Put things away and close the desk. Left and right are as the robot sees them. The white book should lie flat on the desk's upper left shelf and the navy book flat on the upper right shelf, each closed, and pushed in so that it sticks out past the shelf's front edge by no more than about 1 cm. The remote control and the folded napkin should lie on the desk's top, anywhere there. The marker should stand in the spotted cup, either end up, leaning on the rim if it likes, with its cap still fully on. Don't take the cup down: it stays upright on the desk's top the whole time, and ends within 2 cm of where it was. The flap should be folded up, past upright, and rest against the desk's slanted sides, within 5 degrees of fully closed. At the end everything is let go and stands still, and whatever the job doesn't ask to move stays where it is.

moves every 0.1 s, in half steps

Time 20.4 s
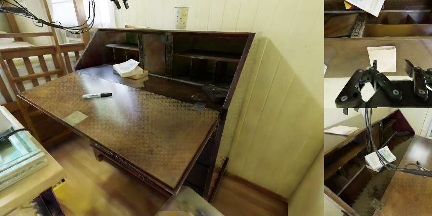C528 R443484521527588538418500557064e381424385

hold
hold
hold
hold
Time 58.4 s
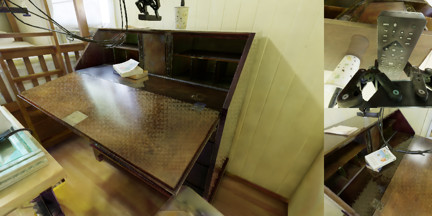C528 R487497511536586535415515551058e395433391

R533520569495504496490
R536524564495504496490
R539524561494504495490
R534520554495502494490
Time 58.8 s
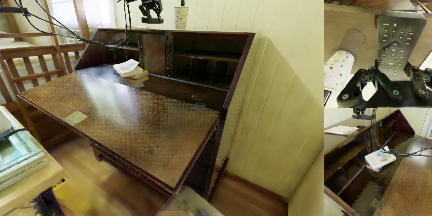C528 R491500520536587535416514552058e399442398

R531522542495502494490
R525522530496502495490
R522520520495502496490
R519518512494502495490
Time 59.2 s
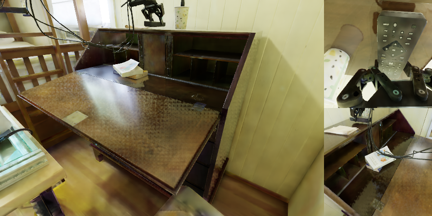C528 R493504524536586535416514553058e402448403

R515514509494500495490
R514514508495500494490
R511512509495500494490
R512514507495500494490
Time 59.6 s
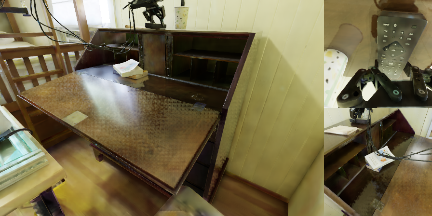C528 R495507526536586535416514553058e403452405

R509510505495500494490
R508510503494500495490
R506510499494500495490
R504510498494500495490
